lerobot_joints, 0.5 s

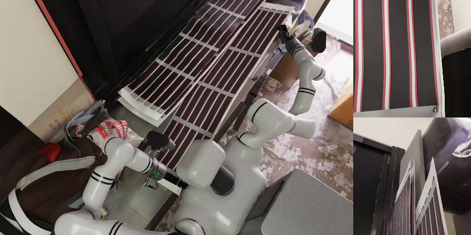R joints -26 98 -21 -86 -113 -51 219, 151 -775 345, 65 -69 -32, -45 -1 -89, 10. L joints -72 -84 115 100 61 98 -181, 98 34 308, -53 -22 -82, -84 2 54, 9. Camera 11 203 1242, 25 -35 -90, -81 -58 0
{"right_j1.pos": -25.9, "right_j2.pos": 98.1, "right_j3.pos": -20.9, "right_j4.pos": -86.0, "right_j5.pos": -112.7, "right_j6.pos": -51.2, "right_j7.pos": 219.2, "right_grip.pos": 16, "left_j1.pos": -71.9, "left_j2.pos": -84.1, "left_j3.pos": 115.2, "left_j4.pos": 100.2, "left_j5.pos": 60.9, "left_j6.pos": 98.3, "left_j7.pos": -180.6, "left_grip.pos": 15}

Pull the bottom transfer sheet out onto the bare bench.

{"right_j1.pos": -29.0, "right_j2.pos": 87.5, "right_j3.pos": -23.1, "right_j4.pos": -95.6, "right_j5.pos": -126.0, "right_j6.pos": -63.4, "right_j7.pos": 235.5, "right_grip.pos": 0, "left_j1.pos": -74.8, "left_j2.pos": -82.2, "left_j3.pos": 113.4, "left_j4.pos": 99.0, "left_j5.pos": 57.5, "left_j6.pos": 100.0, "left_j7.pos": -182.4, "left_grip.pos": 0}
